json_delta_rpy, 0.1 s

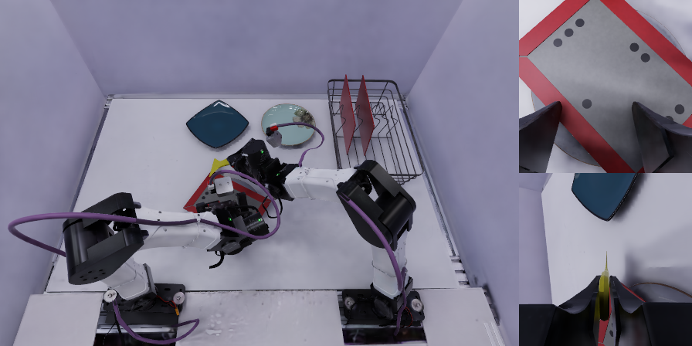R 384 101 98, 77 44 -47, -10 -64 -76, 7. L 225 120 48, 79 26 -55, 31 -95 -1, 74. Camera -129 14 855, 52 1 -85, 3 -100 1

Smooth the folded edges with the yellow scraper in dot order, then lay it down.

{"right": {"grip": 0.00}, "left": {"position": {"x": -2.9, "y": 1.1, "z": -4.9}, "rotation": {"roll": 0.3, "pitch": 1.4, "yaw": -0.2}, "grip": 0.85}}
